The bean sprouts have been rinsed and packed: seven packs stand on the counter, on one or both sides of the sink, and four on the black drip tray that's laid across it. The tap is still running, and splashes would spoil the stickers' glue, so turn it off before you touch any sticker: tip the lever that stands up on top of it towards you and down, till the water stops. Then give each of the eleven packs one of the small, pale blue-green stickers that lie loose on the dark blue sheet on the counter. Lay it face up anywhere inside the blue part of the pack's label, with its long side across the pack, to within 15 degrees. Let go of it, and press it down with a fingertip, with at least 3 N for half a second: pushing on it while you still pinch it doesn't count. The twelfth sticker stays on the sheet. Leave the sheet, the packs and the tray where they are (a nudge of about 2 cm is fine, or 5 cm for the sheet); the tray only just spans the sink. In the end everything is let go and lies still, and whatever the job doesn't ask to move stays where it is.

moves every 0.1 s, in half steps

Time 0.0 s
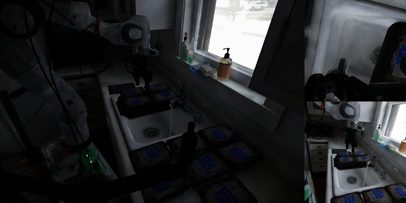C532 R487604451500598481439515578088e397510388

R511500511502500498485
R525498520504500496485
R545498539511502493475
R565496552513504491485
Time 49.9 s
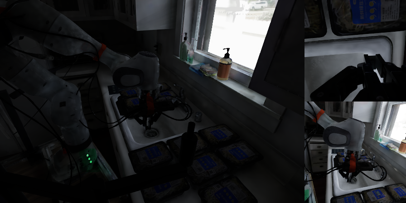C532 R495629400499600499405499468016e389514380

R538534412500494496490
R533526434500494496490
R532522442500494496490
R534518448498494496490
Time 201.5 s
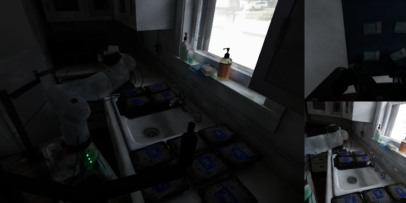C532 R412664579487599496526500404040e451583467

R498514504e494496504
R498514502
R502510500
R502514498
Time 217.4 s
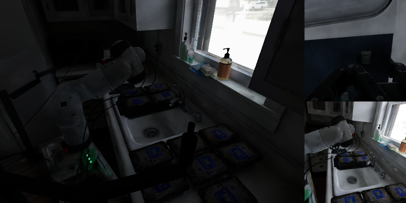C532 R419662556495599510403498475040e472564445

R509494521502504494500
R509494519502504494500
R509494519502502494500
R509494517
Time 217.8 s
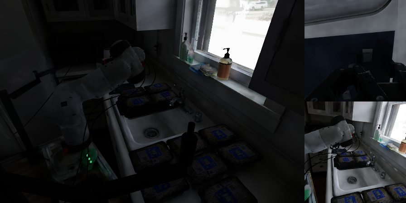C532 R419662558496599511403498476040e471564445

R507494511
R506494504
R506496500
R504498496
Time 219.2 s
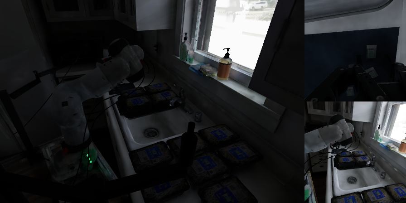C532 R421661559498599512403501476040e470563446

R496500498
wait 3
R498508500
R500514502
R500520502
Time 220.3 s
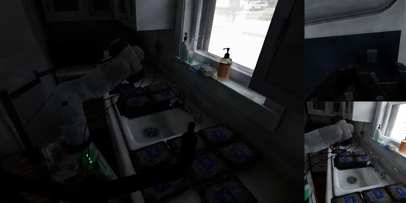C532 R421664558498599511403500476040e470563447

R495514508
R496516506500500500500
R496518504
R498518504
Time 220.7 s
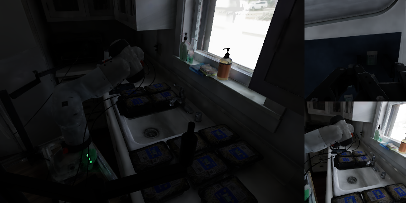C532 R421665558498599510403500476040e470564447

R498518504498500500500
R498516504
R496512506
R496512506
R496512506
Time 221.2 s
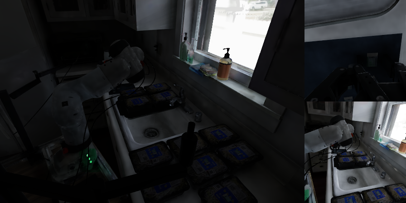C532 R421665558497599510403500476040e470564447

R496512506500500500460
R498512506500500500460
R496512506500500500465
R494514504500500500475
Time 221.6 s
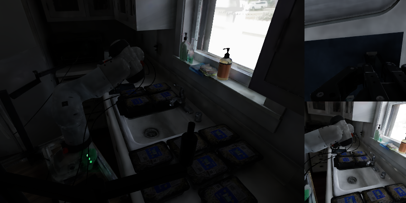C532 R421665558498599510403500476016e470564447

R492514501500500500484
R494514502500500500484
R496514502500500500484
R496514502
R496514502
R496514502
R498500502
R500486502
R509468493502498500490
R515450483
R528432470502496500490
R543420453500494498490
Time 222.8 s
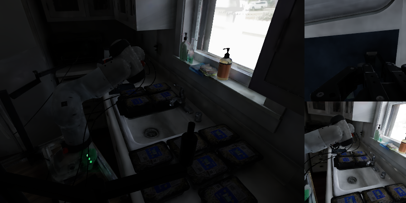C532 R421661558496599512403499477016e471563444

R561406430496492496490
R574396413492490493490
R583394399492490493490
R587398394491488491490
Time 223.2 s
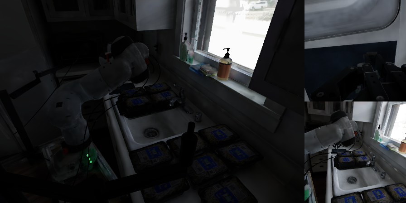C532 R430648549495599510403498475016e476557433

R581412395491488491490
R575426403491490491490
R564438412493490491490
R562444416493490491490
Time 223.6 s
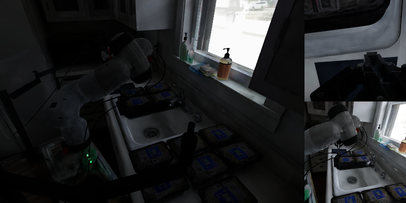C532 R441639537496600507404499472016e479551419

R562446416492490493490
R562446418492490493490
R566450416494490494490
R568454414494490494490
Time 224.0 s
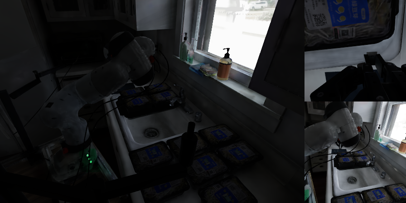C532 R448635528497600505404499470016e481549410

R566458416494490494490
R548466435494492494490
R540474443494492494490e495486450
R533480450494492494490e495490458
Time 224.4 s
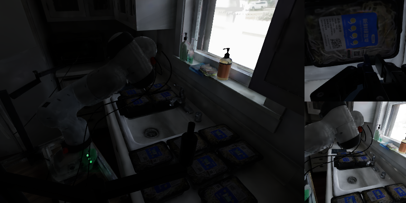C532 R456632519498600503405499469016e481548400

R533480454494492496490
R533480458496492496490
R528480468498492498490
R522484473498492498490
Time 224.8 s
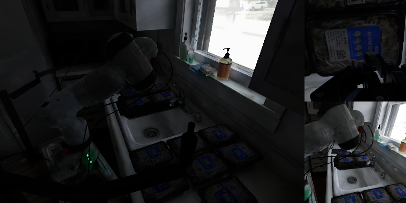C532 R460632514499600501405500468016e481548397

R518490477498494498490
R515492479498494498490
R515496479498494498490
R519500479500494498490
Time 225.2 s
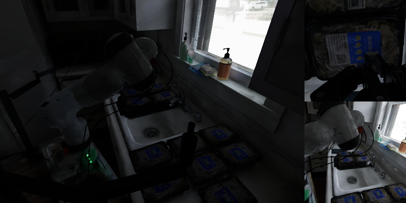C532 R460633513499600499406499467016e481548396

R519500481500494498490
R519498485500494498490
R519494491502494496490
R517490493502494496490
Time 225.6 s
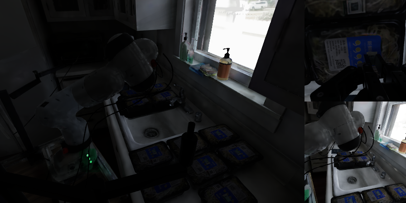C532 R461635511499600499406498467016e481548395

R516488495502494496490
R518488495502494496490
R516488495502494496490
R510488497
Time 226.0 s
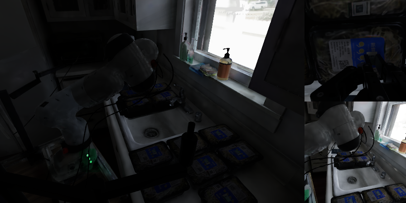C532 R463634511500600499406500465016e481548394

R504490498
R498494498
hold
hold
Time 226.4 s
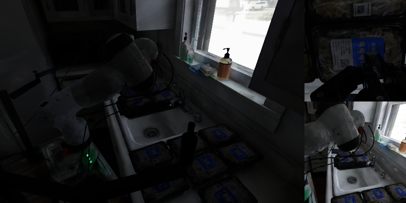C532 R463633511501600500407500464016e481548393

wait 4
R502508502500502500490
R502516502500504500490
R502522502
R502528504500506502490
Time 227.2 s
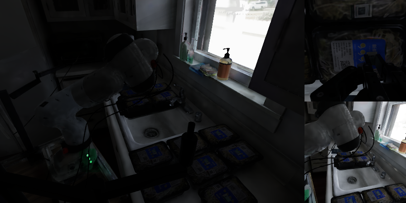C532 R463634510501600499407501464016e481548393

R500528504500508502490
R497526508502506502490
R495522510502506502490
R493518512
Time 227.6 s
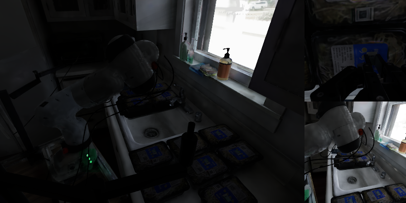C532 R464636509501600498406500465016e482549393

R493516514
R493514516
R493512516502504500514
R493510514502504500512
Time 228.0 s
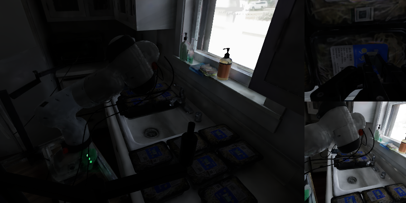C532 R464637509501600498406500465020e482549393

R495502514502504500512
R495494514
R497490510
R499486508
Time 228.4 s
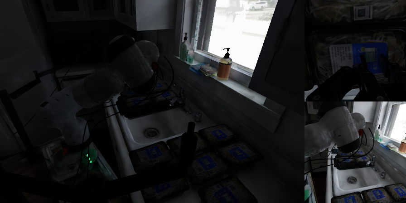C532 R463637509500600499406500465028e482549393

R500488506502504500472
R500490504502504500472
R502498502502504500476
R502504502502504500487
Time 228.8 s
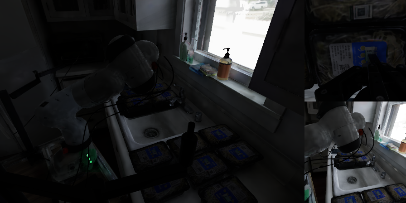C532 R463636510501600499406500465001e482549393

R502508502
R502512502
R500516502
R500520502
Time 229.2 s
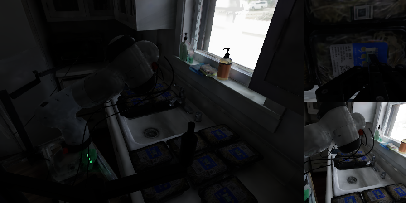C532 R463637510501600499406500465000e482549393

R498520502
R498520504
R498520504
R498518506
